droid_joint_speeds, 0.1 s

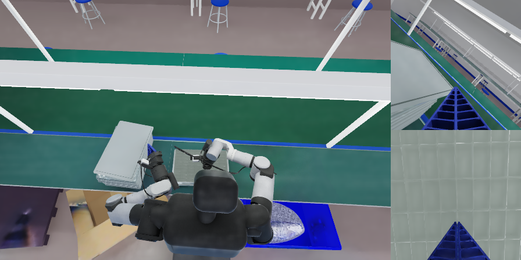R joints -78 -34 70 -83 -79 71 -116, 389 3 58, -1 27 -96, 100 3 0, 3. L joints -12 57 -45 -134 -58 94 -41, 415 350 281, 85 51 13, 32 -70 63, 0. Camera -110 30 1330, 53 3 -85, 6 -100 0

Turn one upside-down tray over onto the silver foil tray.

[0.01, 0.01, 0.01, 0.01, 0.00, -0.02, -0.02, 0.85, -0.21, -0.15, 0.91, 0.39, 1.00, 0.04, 1.33, 1.00]
